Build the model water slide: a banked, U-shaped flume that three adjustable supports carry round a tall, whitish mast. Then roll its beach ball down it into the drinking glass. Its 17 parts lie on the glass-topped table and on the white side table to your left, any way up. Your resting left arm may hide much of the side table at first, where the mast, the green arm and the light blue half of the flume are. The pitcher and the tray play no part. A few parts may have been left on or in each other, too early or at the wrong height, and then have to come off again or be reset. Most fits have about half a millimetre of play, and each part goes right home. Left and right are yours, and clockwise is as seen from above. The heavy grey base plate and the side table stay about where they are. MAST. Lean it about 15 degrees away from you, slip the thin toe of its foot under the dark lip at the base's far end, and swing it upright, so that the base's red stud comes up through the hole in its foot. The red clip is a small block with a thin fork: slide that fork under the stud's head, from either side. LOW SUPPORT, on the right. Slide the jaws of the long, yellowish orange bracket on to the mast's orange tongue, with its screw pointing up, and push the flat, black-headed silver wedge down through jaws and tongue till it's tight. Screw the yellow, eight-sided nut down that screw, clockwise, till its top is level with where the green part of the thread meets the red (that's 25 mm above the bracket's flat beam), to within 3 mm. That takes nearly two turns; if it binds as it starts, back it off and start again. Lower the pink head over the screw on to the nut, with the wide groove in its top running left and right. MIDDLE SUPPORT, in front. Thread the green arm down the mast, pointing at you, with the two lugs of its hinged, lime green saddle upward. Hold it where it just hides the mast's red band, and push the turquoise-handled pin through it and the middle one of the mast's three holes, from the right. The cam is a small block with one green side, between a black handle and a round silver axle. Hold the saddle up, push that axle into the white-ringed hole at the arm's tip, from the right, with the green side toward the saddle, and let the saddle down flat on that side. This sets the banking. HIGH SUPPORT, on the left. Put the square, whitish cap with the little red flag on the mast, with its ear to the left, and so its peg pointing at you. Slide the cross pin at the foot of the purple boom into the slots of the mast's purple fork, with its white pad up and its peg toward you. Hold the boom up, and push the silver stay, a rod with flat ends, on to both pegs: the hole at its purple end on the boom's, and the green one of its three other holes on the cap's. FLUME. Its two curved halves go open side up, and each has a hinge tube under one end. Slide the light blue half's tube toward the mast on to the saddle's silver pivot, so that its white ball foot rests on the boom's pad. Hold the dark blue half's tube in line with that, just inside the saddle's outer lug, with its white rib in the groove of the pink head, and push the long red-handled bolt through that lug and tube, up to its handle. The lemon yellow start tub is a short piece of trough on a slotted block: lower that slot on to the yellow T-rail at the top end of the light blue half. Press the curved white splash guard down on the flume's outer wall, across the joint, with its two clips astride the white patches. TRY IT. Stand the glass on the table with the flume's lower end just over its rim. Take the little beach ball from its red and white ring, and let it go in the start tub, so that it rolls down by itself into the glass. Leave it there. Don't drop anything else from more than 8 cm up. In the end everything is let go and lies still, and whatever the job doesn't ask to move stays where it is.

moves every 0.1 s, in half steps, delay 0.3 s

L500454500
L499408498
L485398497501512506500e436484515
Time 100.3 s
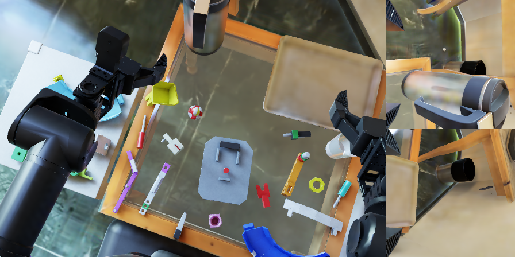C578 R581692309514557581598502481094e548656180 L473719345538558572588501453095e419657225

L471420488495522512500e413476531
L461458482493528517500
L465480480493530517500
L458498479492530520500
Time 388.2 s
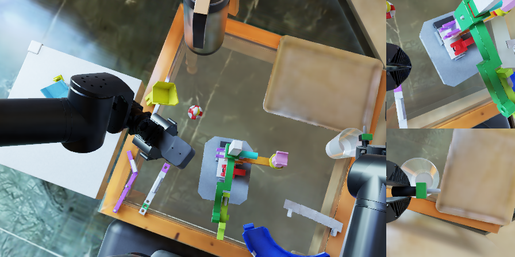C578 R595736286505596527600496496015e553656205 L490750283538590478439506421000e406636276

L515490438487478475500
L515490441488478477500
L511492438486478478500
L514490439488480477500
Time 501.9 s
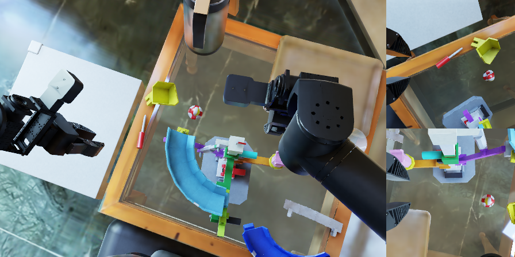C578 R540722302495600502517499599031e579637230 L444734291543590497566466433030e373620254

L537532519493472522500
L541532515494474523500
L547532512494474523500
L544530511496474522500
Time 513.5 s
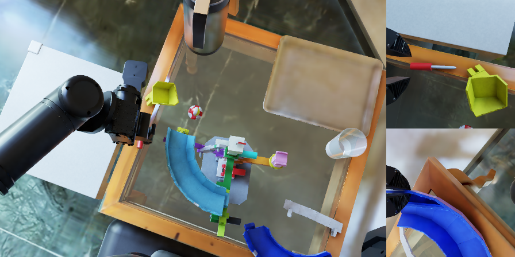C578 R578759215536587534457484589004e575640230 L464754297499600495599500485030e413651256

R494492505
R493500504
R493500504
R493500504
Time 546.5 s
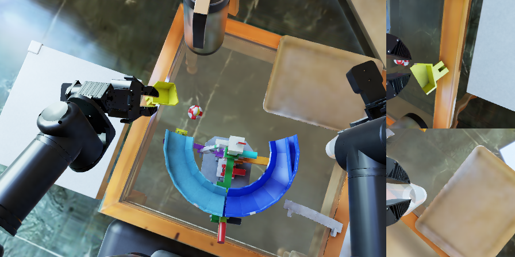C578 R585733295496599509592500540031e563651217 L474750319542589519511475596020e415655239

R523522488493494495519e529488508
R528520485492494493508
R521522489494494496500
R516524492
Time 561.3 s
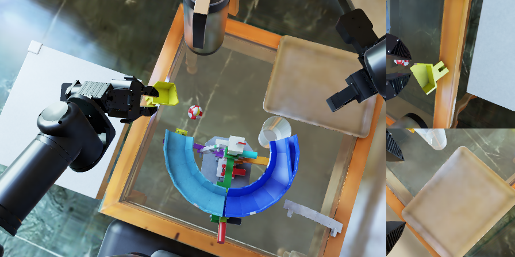C578 R583723313499600500589501546082e581617249 L473751319540590520510474596020e416656239

L509530504e512498528
L508524503e504496529
L505518504
L505516502
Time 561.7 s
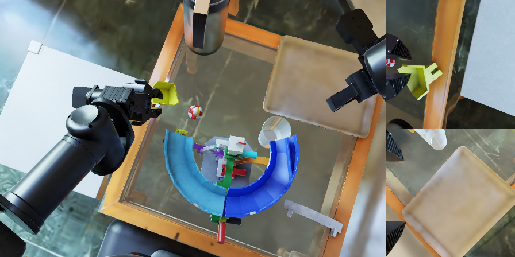C578 R583723313499600500589501546082e581617249 L476757320531593522510474596020e423657242

L506510499
L509508500
L508510503
L510514502e503496523
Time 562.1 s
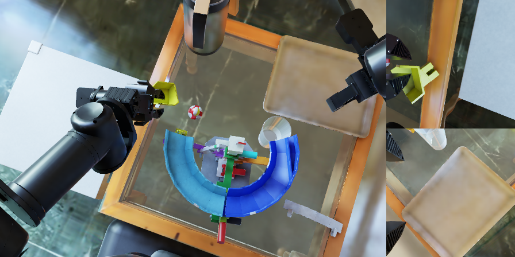C578 R583723313499600500589501546082e581617249 L477761320530593522510474596020e424656246

L507512501e500494522
L500506500499502503480
L500502500499500503480
L502500499500500500488
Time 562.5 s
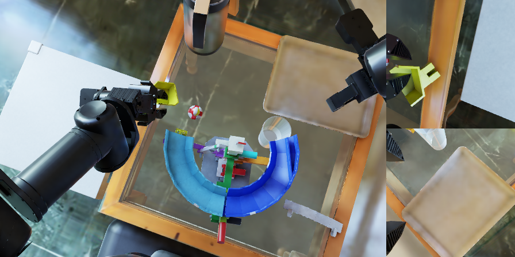C578 R583723313499600500589501546082e581617249 L478763321531593522510475596020e425656248

hold
hold
hold
hold
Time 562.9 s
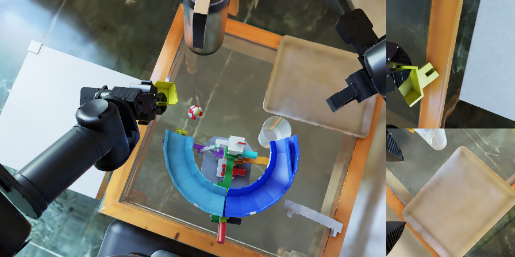C578 R583723313499600500589501546082e581617249 L478764321530593521510475596003e425655249

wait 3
L500474500
L500446500
L489452505500488500497
L483472506498476496497
L481490503495472496497
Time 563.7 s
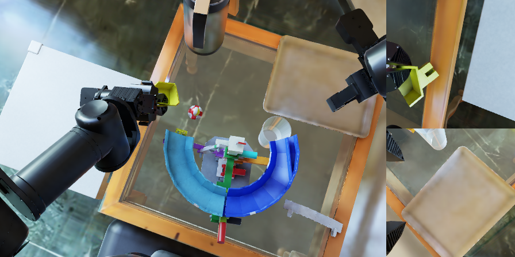C578 R583723313499600500589501546082e581617249 L479760320530593520510476596004e423656248

L483498502496474497497
L486500503498478496497e497500499
L487502502498478496497e495498503
L480502506497480499497
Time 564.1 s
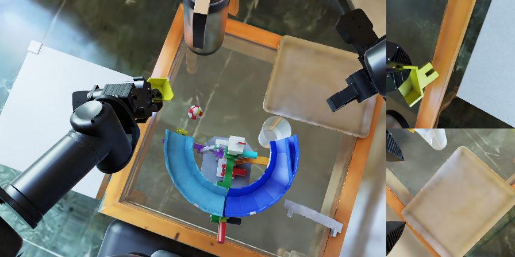C578 R583723313499600500589501546082e581617249 L476755321528593523495477597004e421656244

L487500505496480497497
L491500505499486498497
hold
hold
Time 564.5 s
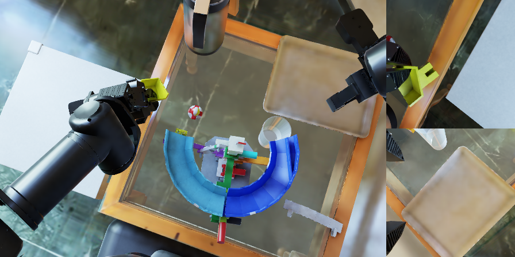C578 R583723313499600500589501546082e581617249 L473756321526593526479480596004e422656243

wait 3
L499498503e500500500
L498494510506498504497e499500498
L496490522516500505497e496500497
L499484528524502508497e495500494
L495478534528502510497e492500493
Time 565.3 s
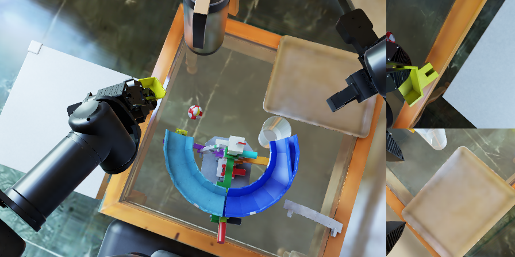C578 R583723313499600500589501546082e581617249 L472756322525593528474479594004e422657242

L500468536533502512497e491500491
L503456541539502511497e488500490
L509446536543504509497e486500487
L511434535548504509497e484498486
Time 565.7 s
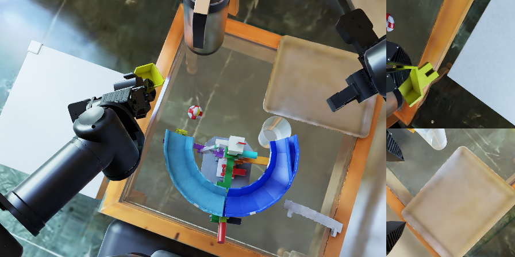C578 R583723313499600500589501546082e581617249 L471751330520587545476460588004e421657241

L516426526549504508497e485498488
L523414518550504506497e484498486
L526406507549504504497e486498485
L528400497549506504497e486498485
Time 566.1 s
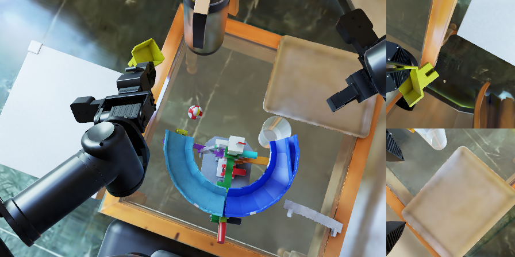C578 R583723313499600500589501546082e581617249 L472738339514568572480431569004e419656238

L529398487548506502497e484498486
L528400476546506499497e485496488
L526402468543506496497e485496488
L522410464538504496497e487496489
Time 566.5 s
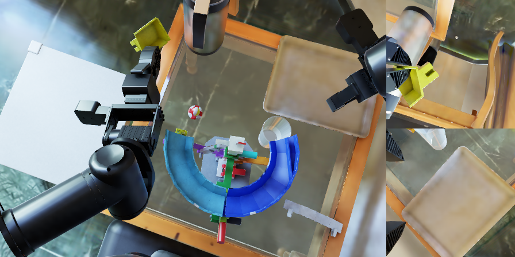C578 R583723313499600500589501546082e581617249 L477716341515536592483409538004e416656235

L520418460534504496497e490498489
L517430462529504496497e491498491
L511444465523502497497e492498493
L509460473517502498497e494498496
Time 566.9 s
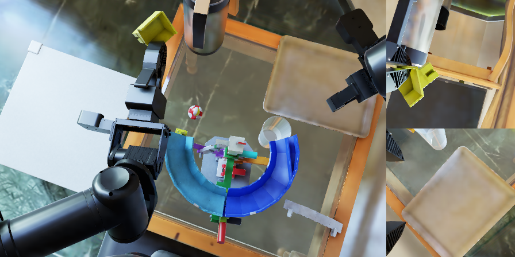C578 R583723313499600500589501546082e581617249 L482695335517505598481402508004e413656233

L507476483511502499497e496498497
L501492493e497500499
hold
hold
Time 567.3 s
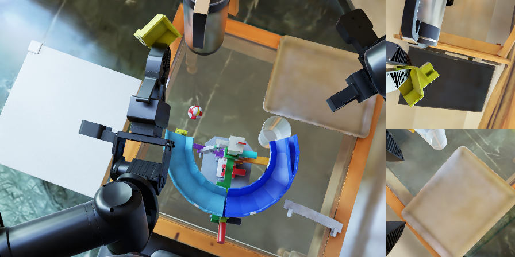C578 R583723313499600500589501546082e581617249 L484684330518489598479403493004e412655232

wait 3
R485504501501496502500e499504498
R446512508505488506500e496516493
R389522512510480515500e490534485
R338522518515474524500e482548478
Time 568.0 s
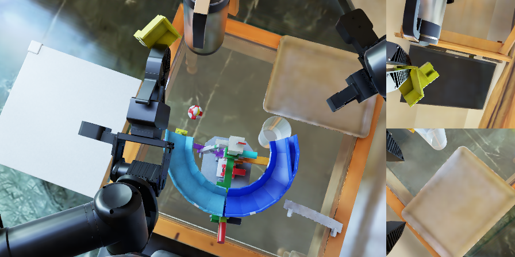C578 R582723314499600500589501546082e581617249 L484684329519488598479403492004e412655231

R296510524523468531500e476558470
R269486531531466538500e471566461
R273456531536472540500e469570453
R288420535541478540500e465568446
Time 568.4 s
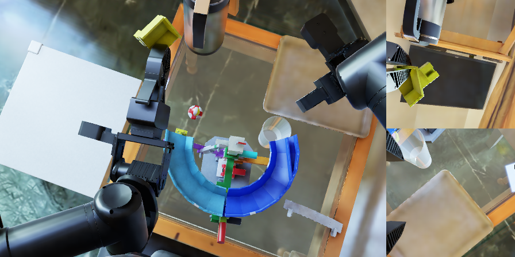C578 R560727317488599508580505559082e579624245 L484684329519488598479403492004e412655231

R321390541546486537500e465564441
R362370542548494536500e465560437
R410364539545500531500e467552436
R450370530540504525500e470544441
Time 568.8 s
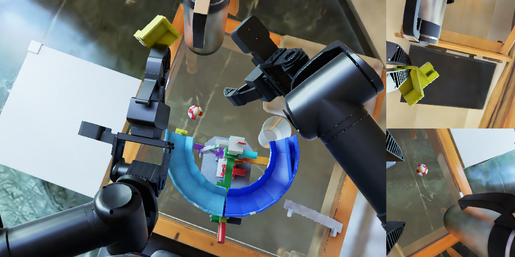C578 R514712326457584533565503576082e572638233 L484684329519488597479403492004e412655231

R479386524534508518500e473534448
R495414516525508514500e480524461
R498446510515506508500e485514476
R496476505506502504500e491506491
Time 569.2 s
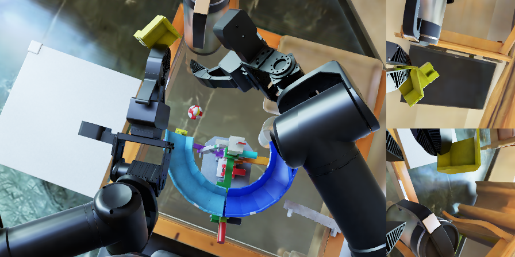C578 R504689333447565554566492574082e568647223 L484684329519488597479403492004e412655231

R491492500
R493496499
R494496501
R494496501
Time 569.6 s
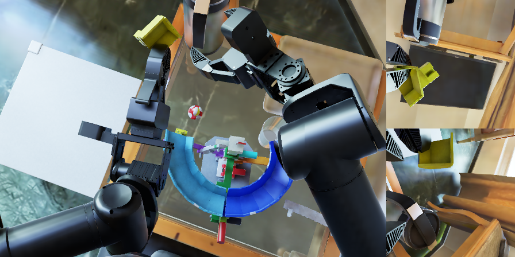C578 R504680335446557562569487571082e566649219 L484684329519488597479403492004e412655231

R494496501
R496498500
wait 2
R485490492504498507500e489510483
R460472471515496520500e470526446
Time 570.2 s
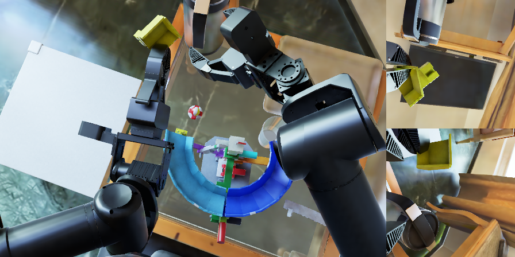C578 R504680335446557562569488571082e565650217 L484684329519488597479403492004e412655231

R450460451522494525500e457534416
R465472453516496519500e462526427
R488488477507500510500e483510466
R499498494
hold
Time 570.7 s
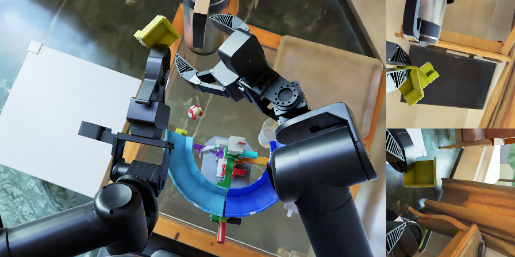C578 R496674329438543566568488572082e560654209 L484684329519488597479403492004e412655231

hold
hold
R500502504500500500460
R496504506500500500460
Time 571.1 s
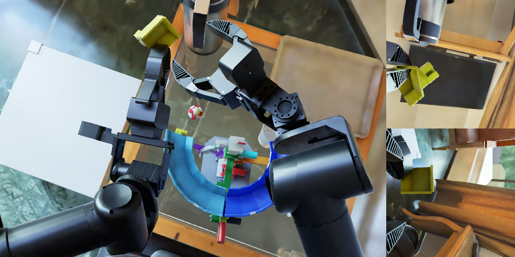C578 R495673327436540566568488572082e558655205 L484684329519488597479403492004e412655231

R493504508500498500460
R488502508500498500460e522492520
R488502508500498500468e527490522
R497510508500498496479
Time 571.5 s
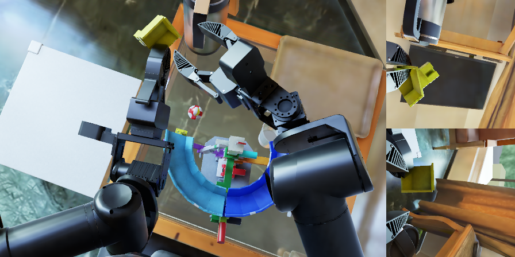C578 R495673328437540566568488572050e558655205 L484684329519488597479403492004e412655231

R495510507499500498491
R495508507
R490504507e514492515
R491504509e521490519
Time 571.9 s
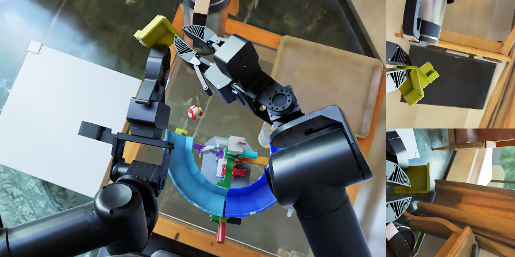C578 R493674329436540566568488573014e561654209 L484684329519488597479403492004e412655231

R494510510
R492514511
R489510510
R490502507e512492514
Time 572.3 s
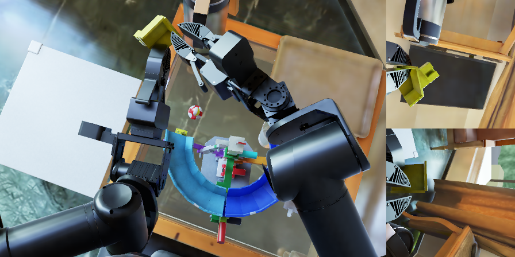C578 R492674331436539566568489572013e562653211 L484684329519488597479403492004e412655231

R492502506e515490517
R497508508
R495512507
R493508508
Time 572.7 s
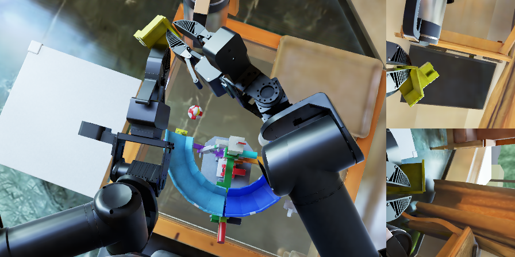C578 R490675333436539566568489572013e562652214 L484684329519488597479403492004e412655231

R491502505502498499488
R496502502502500499488e511494508
R498502501500500500494e510494506
hold
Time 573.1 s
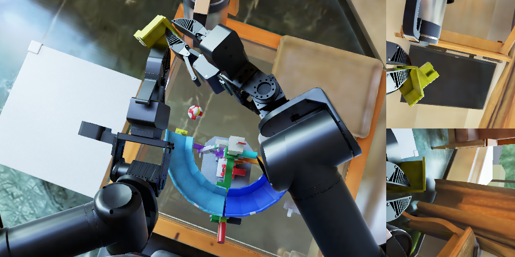C578 R489677334436540566568489573010e563651216 L484684329519488597479403492004e412655231

hold
hold
hold
hold
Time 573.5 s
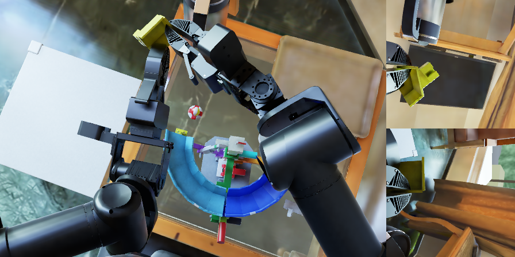C578 R488677335436539566568489572004e564651217 L483684329518488598479403492004e411655232

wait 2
L502500499500500500516
L502500499500500500517
L500500500500500500513
L495500503500500500505
L495500503
L495502503
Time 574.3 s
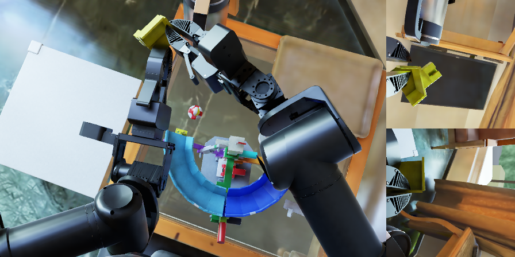C578 R488677335436539566568488573004e564651217 L484684328519488597479403492016e412655231

hold
L492504475
L493504474
L500504487
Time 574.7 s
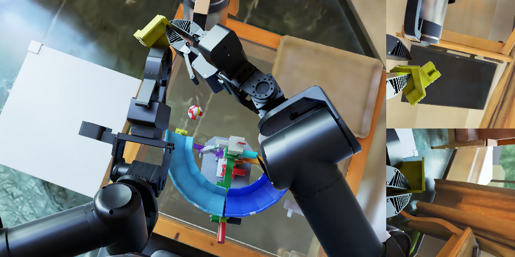C578 R489677335436539566568488573004e564651217 L484684329519488597478403492018e411655231

hold
hold
hold
hold
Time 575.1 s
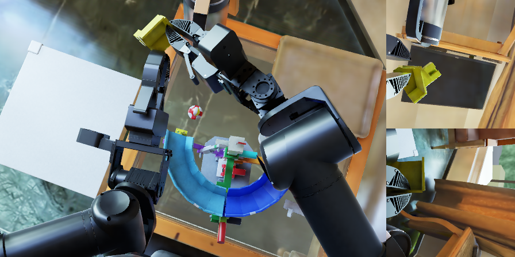C578 R489677335436539566568488573004e564651217 L483684326519488597479403492018e409654230

L493500481500516500500
L485502463500530500500
L484508472499520503500
L491504473498518501500
L492502471497522499500
L484506472498522501500
L494500483500512500500
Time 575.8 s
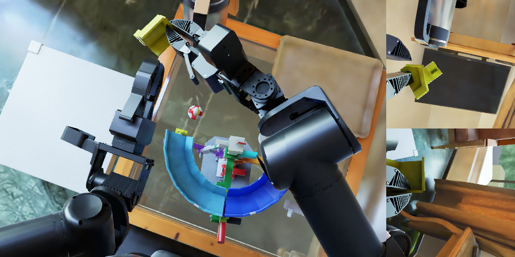C578 R488677335436539566568488573004e564651217 L481684321533488594478403495018e399650231

L494502488500508500500
L494500485500512500500
L492504484498512501500
L494502485500510500500
